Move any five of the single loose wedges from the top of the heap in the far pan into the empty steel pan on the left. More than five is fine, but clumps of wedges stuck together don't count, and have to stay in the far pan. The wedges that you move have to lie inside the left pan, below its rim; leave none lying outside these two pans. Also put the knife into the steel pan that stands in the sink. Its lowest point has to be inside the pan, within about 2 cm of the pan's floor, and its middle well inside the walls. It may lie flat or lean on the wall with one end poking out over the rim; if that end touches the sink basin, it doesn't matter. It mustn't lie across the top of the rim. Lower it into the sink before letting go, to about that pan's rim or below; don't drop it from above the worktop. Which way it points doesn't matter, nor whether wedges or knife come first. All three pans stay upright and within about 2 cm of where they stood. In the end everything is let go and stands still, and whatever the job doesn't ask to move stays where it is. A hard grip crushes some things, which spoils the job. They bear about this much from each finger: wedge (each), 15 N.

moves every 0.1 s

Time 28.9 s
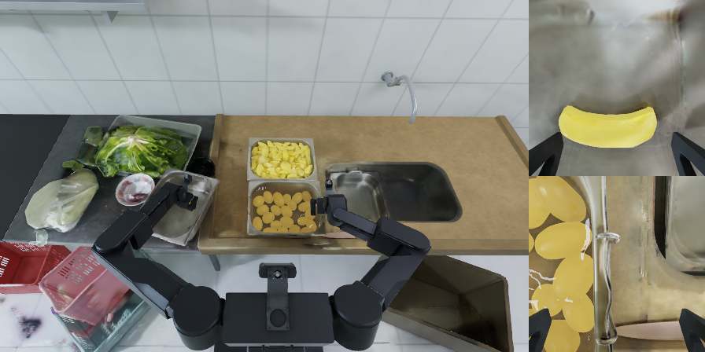C556 R567770389501595531600499500100e627723335 L414786404506598517594500467087e385708329

L501502500
L501502500
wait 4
L504481501
L508462503
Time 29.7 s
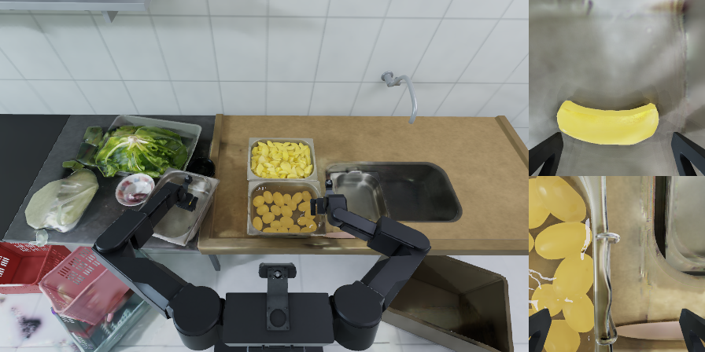C556 R567770389501595531600499500100e627723335 L413787403504599514594501467087e385708329

L516439511504500498500
L521423518506500498500
L534430521505500497460
L547445525505501497460
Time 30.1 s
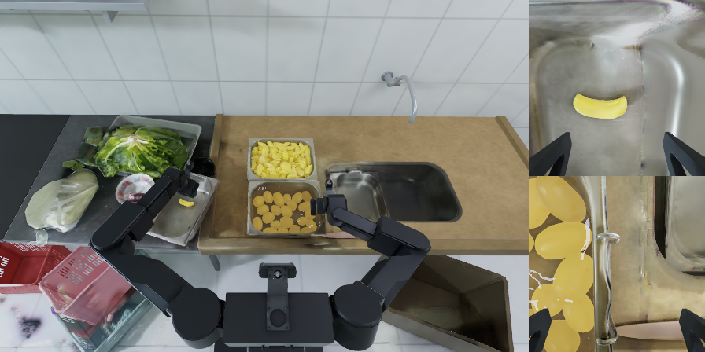C556 R567770389501595531600499500100e627723335 L422764409504599516595501470063e387701332

L563466529504503498473
L566478531503502498494
L564487532
L560490533502500499500
